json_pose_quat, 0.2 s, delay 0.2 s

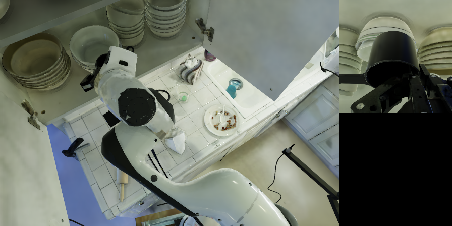R 508 211 666, 77 29 -57, -36 93 -1, 6. Camera 56 98 1201, 44 -11 -89, -24 -97 0
{"arm": {"position": [0.508, 0.211, 0.666], "rotation": [0.457, -0.165, 0.870, 0.083], "gripper": 0.006}}

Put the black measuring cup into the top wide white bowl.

{"arm": {"position": [0.533, 0.222, 0.676], "rotation": [0.462, -0.166, 0.867, 0.084], "gripper": 0.000}}
